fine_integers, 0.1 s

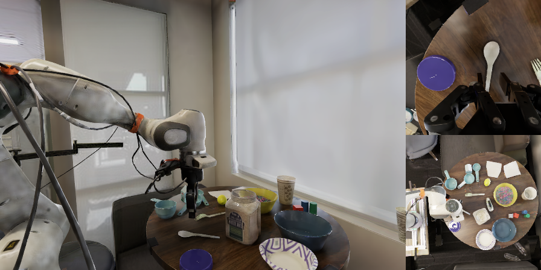R 413 42 98, 0 2 -100, 50 87 2, 35. Camera 162 -565 409, 44 90 -7, 90 -44 -2
41311,4240,9805,-8087,-30279,-371,3483

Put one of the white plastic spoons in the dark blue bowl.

44345,4135,7307,-8866,-30115,39,3591
